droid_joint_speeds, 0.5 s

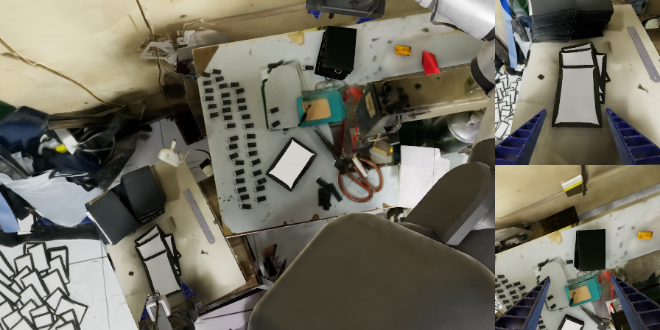R joints -27 -76 13 -88 -67 86 -24, 372 -505 192, 15 -20 -97, -82 -57 -1, 83. L joints 2 43 -55 -91 -56 23 -2, 275 186 -69, 70 -28 -66, -40 -92 -4, 83. Camera 179 -5 1042, 14 -15 -98, -74 -67 0

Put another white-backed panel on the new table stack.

[0.00, 0.00, 0.00, 0.00, 0.00, 0.00, 0.00, 0.19, -0.01, -0.06, 0.05, 0.15, -0.22, -0.16, -0.17, 0.19]
